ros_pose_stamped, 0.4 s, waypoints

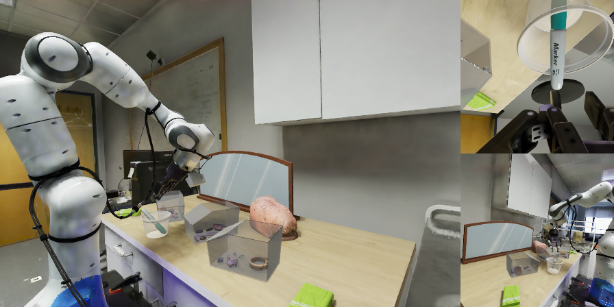R 302 126 150, -39 52 -76, -85 -51 9, 32. Camera -133 -703 352, 72 69 -4, 69 -72 -3
pose: {position: {x: 0.3020, y: 0.1262, z: 0.1495}, orientation: {x: -0.808, y: 0.475, z: 0.323, w: 0.134}}
gripper: {position: 0.0317}

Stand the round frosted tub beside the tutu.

pose: {position: {x: 0.3527, y: 0.1008, z: 0.1717}, orientation: {x: -0.682, y: 0.715, z: 0.152, w: -0.007}}
gripper: {position: 0.0323}
